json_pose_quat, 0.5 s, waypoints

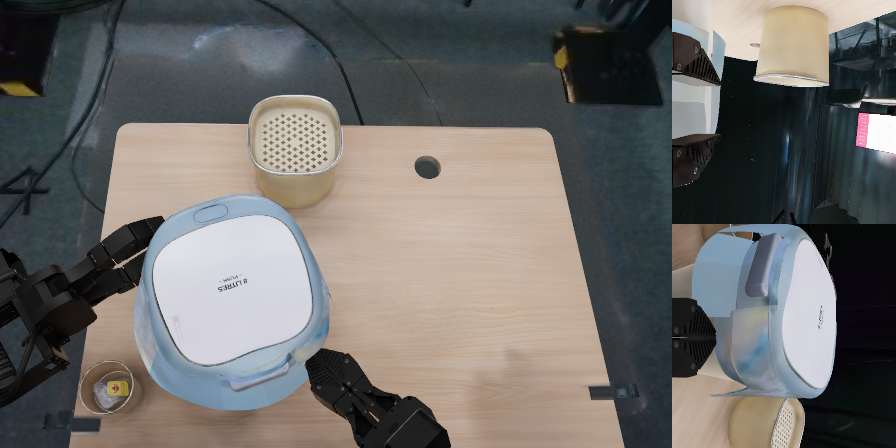R 270 -25 178, 68 59 -43, 66 -75 0, 0. L 428 165 189, 58 -82 2, 5 6 100, 46. Camera 145 1 855, 41 -7 -91, -3 -100 7
{"right": {"position": [0.270, -0.025, 0.178], "rotation": [0.187, -0.792, -0.298, -0.499], "gripper": 0.000}, "left": {"position": [0.428, 0.165, 0.189], "rotation": [0.689, 0.658, 0.238, 0.191], "gripper": 0.046}}

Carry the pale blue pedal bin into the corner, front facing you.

{"right": {"position": [0.282, -0.009, 0.192], "rotation": [0.191, -0.790, -0.294, -0.502]}, "left": {"position": [0.413, 0.150, 0.191], "rotation": [0.691, 0.656, 0.237, 0.190]}}
